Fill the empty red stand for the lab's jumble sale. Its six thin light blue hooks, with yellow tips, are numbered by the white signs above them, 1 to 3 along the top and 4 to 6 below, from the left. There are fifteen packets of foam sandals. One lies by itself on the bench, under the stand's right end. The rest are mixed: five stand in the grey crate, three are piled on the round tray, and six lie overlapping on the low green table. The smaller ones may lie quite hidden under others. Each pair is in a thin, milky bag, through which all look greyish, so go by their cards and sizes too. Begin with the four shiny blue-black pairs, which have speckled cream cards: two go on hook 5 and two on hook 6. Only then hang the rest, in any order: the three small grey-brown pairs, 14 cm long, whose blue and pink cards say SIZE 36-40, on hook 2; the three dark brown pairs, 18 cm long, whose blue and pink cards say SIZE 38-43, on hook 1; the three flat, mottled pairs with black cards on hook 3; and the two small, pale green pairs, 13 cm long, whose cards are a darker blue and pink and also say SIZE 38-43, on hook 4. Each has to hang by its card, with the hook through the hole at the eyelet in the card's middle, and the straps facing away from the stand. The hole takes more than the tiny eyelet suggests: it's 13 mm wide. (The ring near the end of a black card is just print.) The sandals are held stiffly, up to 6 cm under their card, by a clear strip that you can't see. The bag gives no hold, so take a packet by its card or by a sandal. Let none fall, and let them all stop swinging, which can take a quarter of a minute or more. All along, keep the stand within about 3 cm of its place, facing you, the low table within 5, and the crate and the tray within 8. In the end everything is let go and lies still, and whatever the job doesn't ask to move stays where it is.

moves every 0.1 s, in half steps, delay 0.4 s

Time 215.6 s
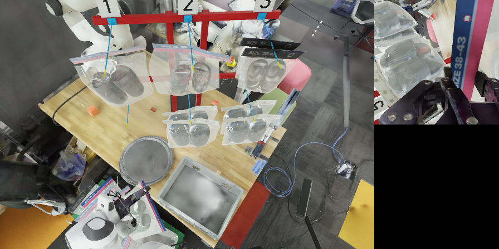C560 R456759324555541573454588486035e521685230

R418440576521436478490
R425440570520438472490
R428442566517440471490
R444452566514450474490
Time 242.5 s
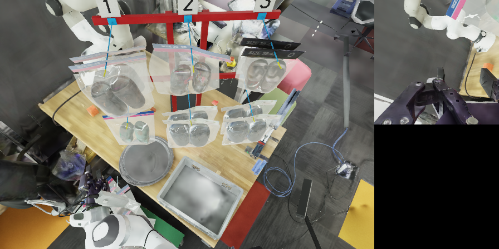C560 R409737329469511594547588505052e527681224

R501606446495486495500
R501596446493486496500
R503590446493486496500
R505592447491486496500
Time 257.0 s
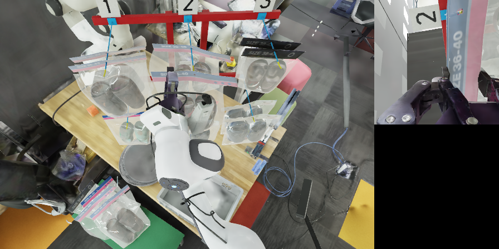C560 R489639378494504600484599495041e545678221

R498504523
R499504521
R501502512
R501500504
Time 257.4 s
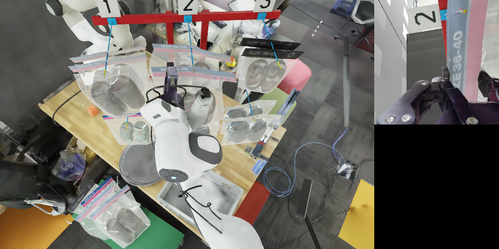C560 R488640383493504600484599495041e543679225

hold
hold
hold
hold
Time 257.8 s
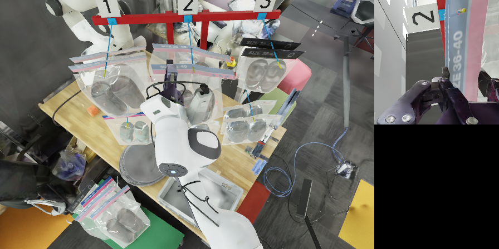C560 R488640385493504600484599495041e542680228

R500502510504500501490
R499502521509500502490
R498500532513500501490
R495498536513500501490
R496496534513500501490
R498498532513500501490
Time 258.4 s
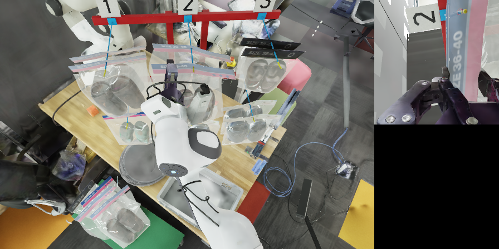C560 R488640387493501600483599498041e541680229

R499498529513500501490
R497496528513500501490
R495496522511500501490
R496498516507500502490
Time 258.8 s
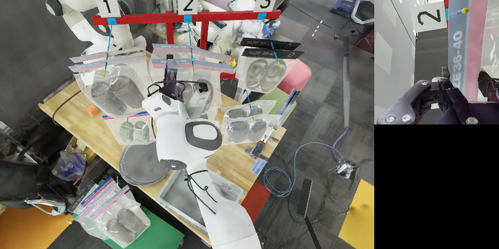C560 R488641394494493600483598506041e539682235

R498496507
R500496502
hold
hold
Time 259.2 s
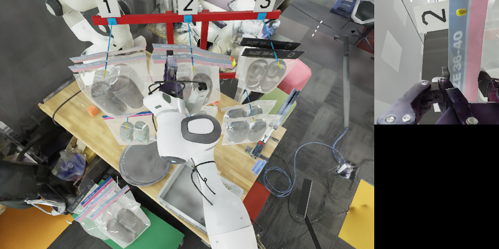C560 R487641398494487599482598512041e537684240

hold
hold
R498500500502500500514
R498500500502500500514
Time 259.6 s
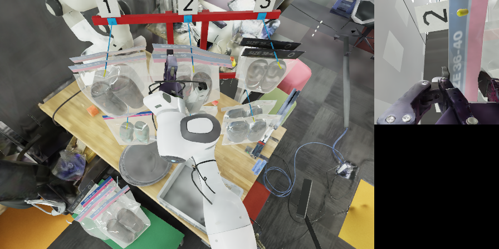C560 R488640398494486599482598512041e537684241

R500500500500500500514
R500500500500500500507
hold
hold
hold
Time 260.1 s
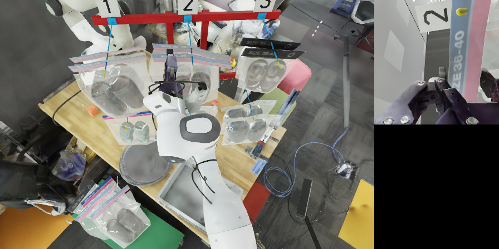C560 R488640398494486599482597513055e536684241

hold
hold
hold
hold
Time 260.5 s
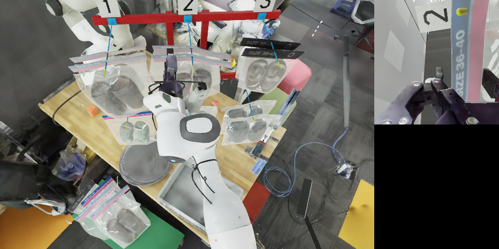C560 R487640398494486599482598513055e536684241

R502500475
R504500450
R511498404
R513500379
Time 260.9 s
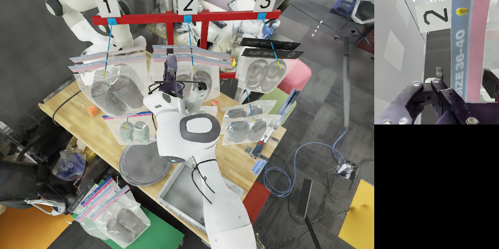C560 R487640398494486599482598513055e537683239

R482544387493498498500
R453586411489494497500
R431618445486494495500
R431612455488494495500
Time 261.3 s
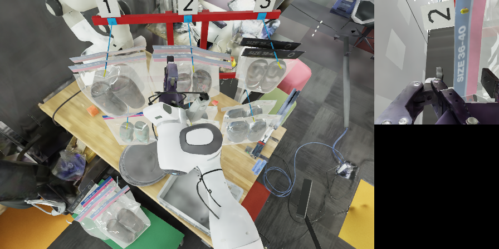C560 R489639382493485599482597513055e543680228

R433612461490492492500
R431616464490492492500
R434616467490494492500
R432614466489494490500
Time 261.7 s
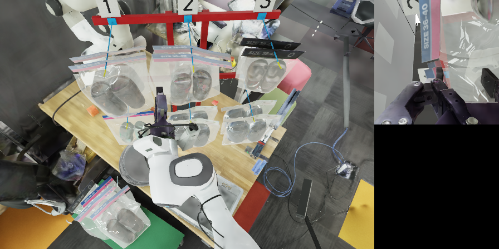C560 R476660367487494599485599504055e549678215

R434616467489492490500
R434616469489492490500
R436618469491492488500
R435616465491494488500
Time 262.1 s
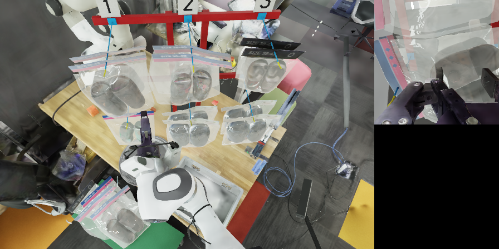C560 R461685360481504598491599495055e548678213

R439618464491494488500
R439616462493492487500
R441618461493490487500
R443618461493490487500
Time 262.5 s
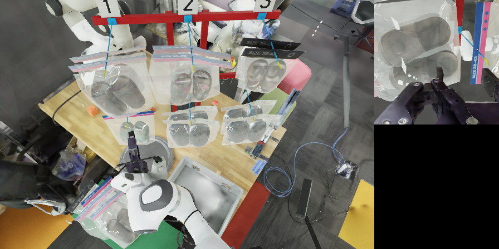C560 R448710353475513596500599486055e544678216

R444618458495492487500
R445616454495492487500
R447618452495490487500
R449618453495488487500
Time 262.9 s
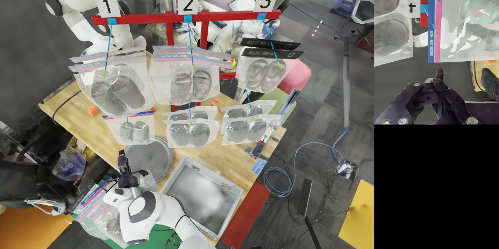C560 R435736344470522593511597480055e538679220

R451616453497488488500
R450618449497490488500
R451616444497488488500
R453616444497488486500
